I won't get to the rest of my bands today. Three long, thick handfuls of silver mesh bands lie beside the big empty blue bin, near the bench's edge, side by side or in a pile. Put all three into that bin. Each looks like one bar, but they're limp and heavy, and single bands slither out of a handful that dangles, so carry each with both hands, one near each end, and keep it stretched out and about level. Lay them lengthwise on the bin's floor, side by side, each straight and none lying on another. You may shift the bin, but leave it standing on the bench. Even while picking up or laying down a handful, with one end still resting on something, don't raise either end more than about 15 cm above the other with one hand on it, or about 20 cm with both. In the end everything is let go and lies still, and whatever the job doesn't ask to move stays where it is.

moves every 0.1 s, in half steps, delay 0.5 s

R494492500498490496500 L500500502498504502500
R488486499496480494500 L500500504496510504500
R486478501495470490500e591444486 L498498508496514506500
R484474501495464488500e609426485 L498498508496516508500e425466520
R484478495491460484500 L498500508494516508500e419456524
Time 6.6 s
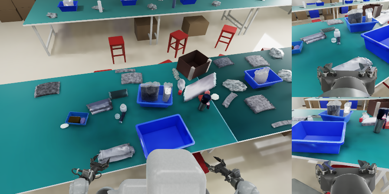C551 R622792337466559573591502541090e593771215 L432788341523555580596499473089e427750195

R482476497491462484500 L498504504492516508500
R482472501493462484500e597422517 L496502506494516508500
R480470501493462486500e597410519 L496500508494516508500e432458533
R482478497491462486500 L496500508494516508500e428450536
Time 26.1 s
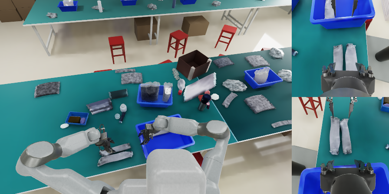C551 R491796371452587494476494597068e602690340 L446798357538592512526502403069e386668296

R469532476e465514512 L467528484
R473526483e467506510 L473524487
R477524489 L475522489
R475524487 L475524487
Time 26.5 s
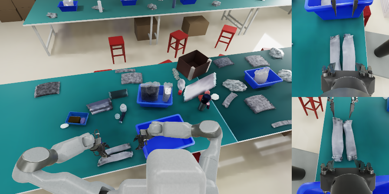C551 R482805365451587493476494597068e596696344 L436807352538592511525501403069e382673292

R479522485 L480520491
R483520489 L482516493e492516492
R486516491 L484512493e492514492
R488512493 L488508495
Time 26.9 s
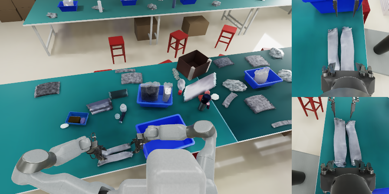C551 R476812361451587493476494597068e590700346 L430813348538592510525500403069e380676290

R490510496 L490508496
R490510496498500500500 L490508496
R490510496 L490508496498500500500
R490510496 L490508498
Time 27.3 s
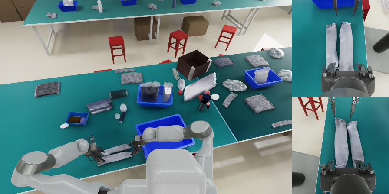C551 R473815359451587493476494597068e587703347 L426817346538592510525500403069e379678289

R492508496 L492506498
R494506498 L496502500
R496502500
R496502500
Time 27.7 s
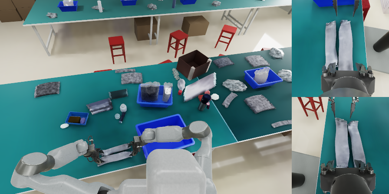C551 R471817358451587492476495597068e586704347 L424818345538592510525500403069e378679288

R496502500
hold
hold
hold
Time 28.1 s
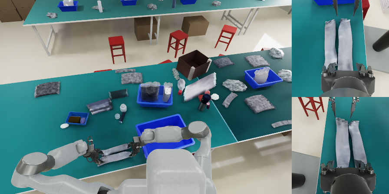C551 R471818357451587492476495597068e585705348 L424819345538592509525499403069e378680289

hold
R485504523504504502500 L511504529
R470508549508506504500 L521510555
R474508539506504504500 L516508547
R472510539508502504500 L516512547500500500489
R466512548510504506500 L521516557500498500489
R463512552510504506500 L525514567502500502491
R476538533504502504496 L514538543
R487562517e484562495 L507562520e516544543
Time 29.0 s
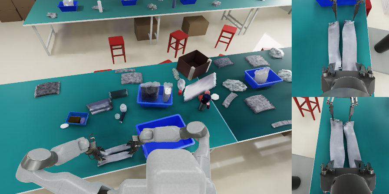C551 R467819363449586496478492597068e582707348 L426820351538592509525499403069e380681295

R498560504500502498500e494560494 L502556504e509540528
R498542494 L502536504
R496526496 L502526506
R498516500500498502460 L502516502500500500460
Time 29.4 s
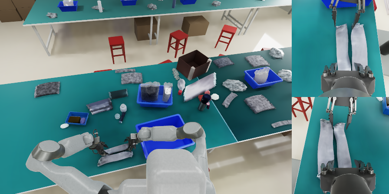C551 R461821372446584502481486597068e578711348 L430823362538592510526500403058e385684305

R500508500500498500460 L500506502500500500460
R502502502500500500460 L500498510502500500460
R502500504502500500460e506508498 L502498508502500500460
R502500504502500500460 L502498508502500500460
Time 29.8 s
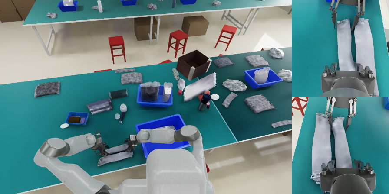C551 R460831373446584503482485597065e576719348 L431833363538592510526500403058e387690311

R502500502500502500460 L502498508500500500460
R502486502 L502482506
R502470502 L502468506
R502432504 L502432506
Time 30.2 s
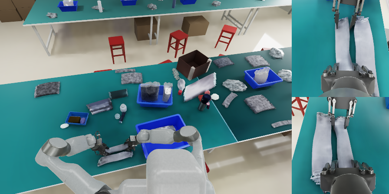C551 R460832373445584502481485597046e576721348 L431834362538592509526499403042e387691312

R500402502 L500406504
R502402506 L502406508
R502416506 L502420506e477474445
R502434500 L502438502e480484453
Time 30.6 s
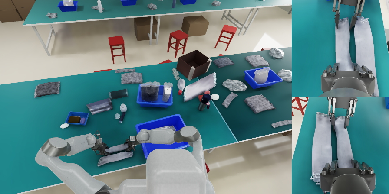C551 R460831373446584503482485597046e577720347 L431833363538592509526499403041e387689311

R502444502 L502448504
R504468502 L504468504
R502486502 L502488502
R502496498
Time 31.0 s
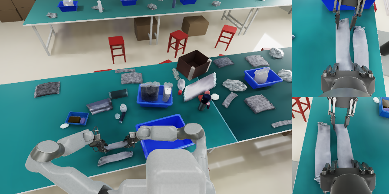C551 R460814373446584502482486597046e580712348 L430815363538592508526498403041e383681302

R502496498
R502496500
R502496500
hold
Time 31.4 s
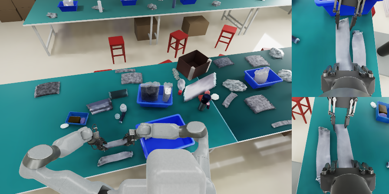C551 R460808374446584503482485597046e582707348 L431809363538592509526499403041e382680297

hold
hold
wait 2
R518472503 L518472505
R538444508500498498490 L536444508
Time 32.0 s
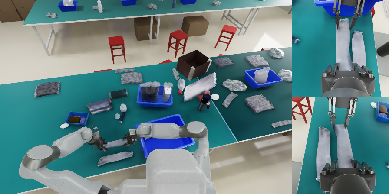C551 R460807373446584503482485597046e583706348 L431808363538592509526499403041e381679296

R553420517 L553420517504500500490
R561410519500498498490 L559410519
R571414520e551418475 L569414519
R577418522498498498490e552418471 L575420522504500500490e514472507
R585426520 L585426520e519472515
R589430522498498498490 L587430522
R583448520 L581446522504502502490
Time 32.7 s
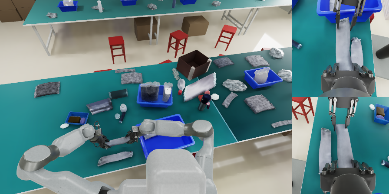C551 R469794375447585501480486597046e590697345 L440795364538592509527499404041e383674295

R573460522498498498490 L571460522
R565472513e529468473 L563472513502500500490
R565488517e529478475 L565490515e546466540
R571506518498498498490 L569508517504500500490e557466553
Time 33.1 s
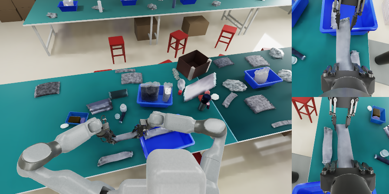C551 R485779378448585499478488597046e601685340 L456780368538592510528499404041e386668297

R571514514 L569516515
R569516515496498498490 L567518515
R571518516 L571516518
R569518517498498498490 L569516519502498500490e564484551
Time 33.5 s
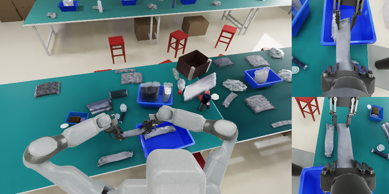C551 R497773381449586497477489597045e608680335 L468774371538592512528501404041e392664303

R571518516 L571516518e572480550
R569516515498498498490 L567518519
R569518515 L569518519502500502490
R571518516496498498490e523520487 L569516519
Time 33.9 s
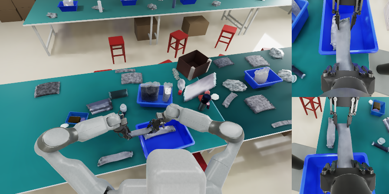C551 R511776384450587495474491596045e614679331 L481777374537592513529502404041e402660313

R573520516e523524489 L573516520504500500490e572494540
R569522515 L569516521e574492536
R565532513496500500490 L563528519
R563542513 L561538517
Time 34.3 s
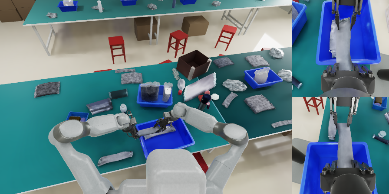C551 R524779387452587494472492596045e618681328 L495781377537592514530502405041e414658323

R558546511496498498490 L557538515
R540558506 L539550512
R522572503 L522566509
R512580499 L512576505
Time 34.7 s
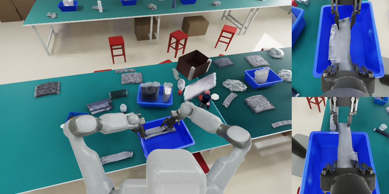C551 R538782390453588492471493595044e622684325 L509784380536592515530504405041e427658331

R510582496 L510576502
R510580500 L510574504
R510580498 L510574504e505568524
R518580501 L518572507e505574524
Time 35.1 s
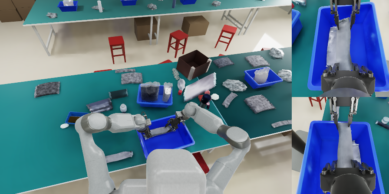C551 R547791393454588491470494595044e623688326 L518793382537592516530504405041e435665338

R524578503 L526570507
R528574503 L528566509
R538568508 L539560514
R547562512 L549554518e529572515
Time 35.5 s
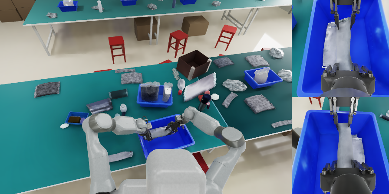C551 R550805394453588490470494595044e621695329 L520808383536592516530504405041e439675343

R536548508e496538504 L535554512e519570511
R516542503e492536504 L514560503
R506540502 L504564500500496506490
R502530498498498502514 L502544498500498504514
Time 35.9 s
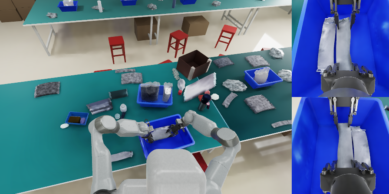C551 R556820395454588490470495595044e619703331 L527821385537591515530504405041e443689347

R506516496498500498514 L506512500500500500513e502518500
R500504500500500500512 L500502502500500500511e494510500
L500506496
L502506494
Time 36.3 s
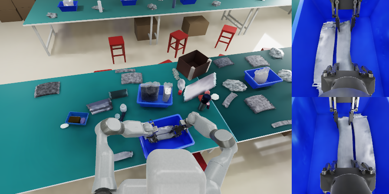C551 R563828398454588491470495595044e618708332 L533828387537591516530505405041e448698349

L502504494
L502504494
R500470498 L502472494
R500440496 L502440494
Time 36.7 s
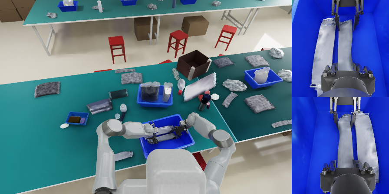C551 R563830397454588490470496595056e617711332 L534831388536592517531505405052e449702349

R502404500 L502404502
R504388502 L502392502
R502390506 L502396500
R502400506 L502406500
R502442504 L500446500
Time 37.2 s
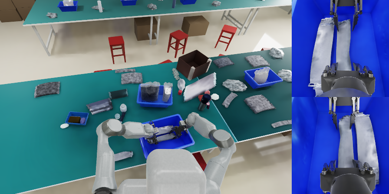C551 R563828397454588489470496595056e618709332 L534829387536592516531504405052e448700349

R502476504 L502480500
L498502496
hold
hold
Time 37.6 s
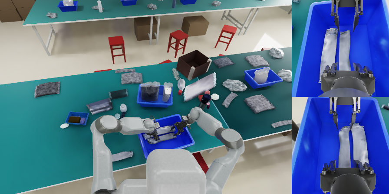C551 R563808396454588489470496595056e623699328 L534809387536592516531505405052e444687347

hold
hold
hold
hold
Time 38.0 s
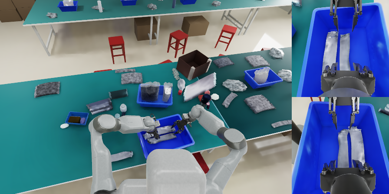C551 R563803397454588490470495595056e624696326 L534805387536592516531505405052e440682345

R476482491 L474482491
R455464480 L447464481
R433444475 L425444476500502500500
R429436474502500502500 L421440468e444420455
R425434472 L418438466498502500506e451414447
R425434470502500502500 L418438466500502502506
R433446475502500500505 L423450472500502500506
R441456479502500500505 L435460473
R445466479 L441468475e478446453
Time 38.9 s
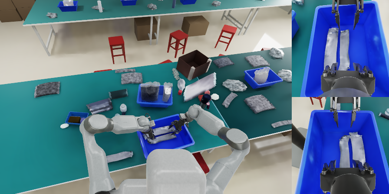C551 R555796393454588489471496596056e625692325 L523797383537592516530504405052e432676341

R441478477 L441478475e484450455
R437490477 L431492475500502502500
R439496475500500502500 L431498475
R439506475e487510513 L435504475498502500505
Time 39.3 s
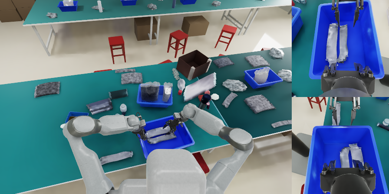C551 R541785387454588490473496596060e625686323 L505786376537592514529503404058e420662330

R439516473 L437512475500502500505
R439522469 L437518475
R439522469500498500505 L437516473498500500500e466500466
R439522471500500500505 L435516475e466502464
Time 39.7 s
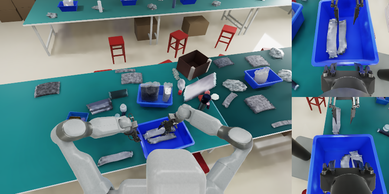C551 R531782383453588491473496596060e623685324 L494783372537592514529503404059e414657322

R439522471 L435516477500502500500
R439522471 L437516475498502498505
R439522471 L435516475498500498505
R439522469 L435518479
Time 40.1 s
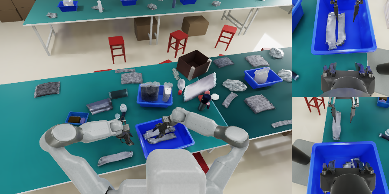C551 R519785378453588492474495596062e620686328 L479787366537592513527502404063e405657314

R439524469 L437518477
R439526469500500502500 L437520477500502500500
R441526469 L439522477e464522460
R443532469498500500505 L439526479e464528464
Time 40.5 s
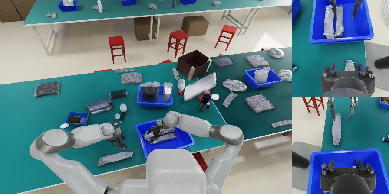C551 R508788374453588492475495597065e615688332 L466790361538592512526501404067e398659307

R441538471498500500505e451510528 L439530481
R443540471e449508527 L441532483498500500500
R451546476 L443538483498500500506
R451548478 L443542485500500500506
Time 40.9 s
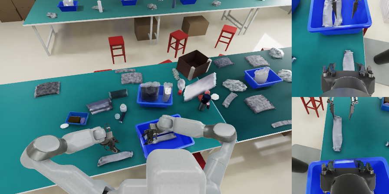C551 R497793369452588493476494597065e609691337 L453795356538592511525501403067e391662300

R453550476 L445546479
R451550476 L445544481e479532485
R455546478e449516520 L449540483498500500500e481532485
R461540480e453508516 L457534488
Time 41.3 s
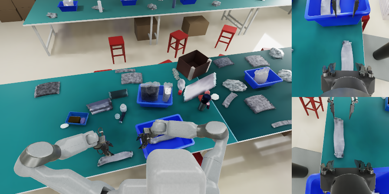C551 R487800365452587493476495597069e601694341 L442802352538592510525501403069e386666295

R471534485 L464528492
R480518493 L480516495
R482516491500502500500 L482514495
R482516495 L482514497
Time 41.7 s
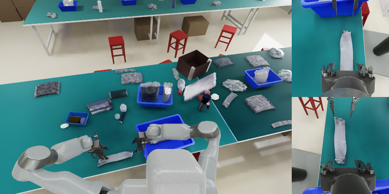C551 R480808361452587493476495597069e595699344 L433810348538592510524500403073e383671293

R483518489e478502507 L480516495
R484514493e478498505 L486510497
R488512497 L488508499
R488506501 L488508499
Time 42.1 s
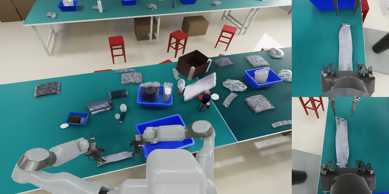C551 R475813359452588493477495597069e588701347 L427815346539592509524500403073e381674291

R488508497 L488508499
R488510495 L490506498
R490510496 L490506498
R492508498 L492504500
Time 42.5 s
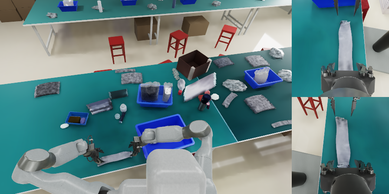C551 R473816357453588493477495597069e585701347 L425817345539592509524500403073e381676291

R494504500 L496502502
R494502500
R496502500
R496502500
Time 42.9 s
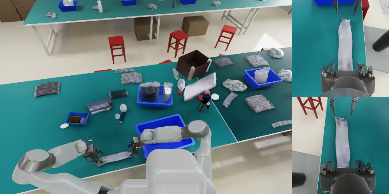C551 R471817357452588493477495597069e584702348 L423818345539592509524500403073e380676291

hold
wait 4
R484526497 L510528502
R470552495 L522554505
R477546489 L518544499
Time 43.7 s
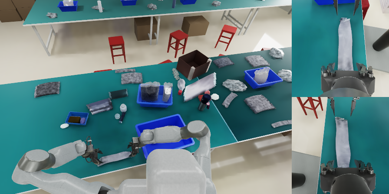C551 R470818357452588493477495597069e582704348 L422819345538592509524500403073e380678292

R490542492 L508538500
R496546500 L502544504
R500546498 L500544498
R500538496e500538496 L500534498
R500518498500498500460e506526496 L500516502500502500460
R502508498498500500460 L500504500500502500460
